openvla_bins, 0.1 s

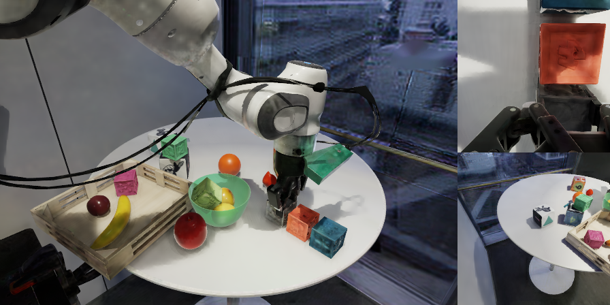R 140 137 691, 0 88 48, -71 34 -62, 45. Camera 494, 0 -88 -48

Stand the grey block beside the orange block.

126 127 128 128 128 128 37
